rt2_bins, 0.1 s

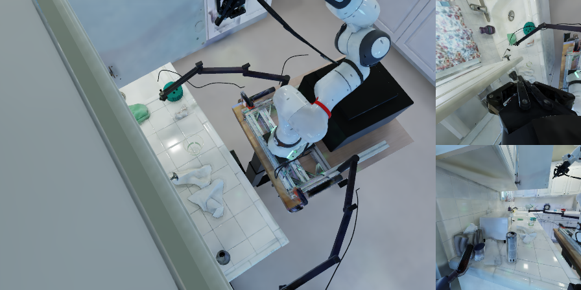R 178 -343 583, 66 7 -75, -73 29 -62, 1. Camera 523 327 1351, -17 -33 -93, -89 46 0

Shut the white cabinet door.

0 135 114 126 129 127 138 254
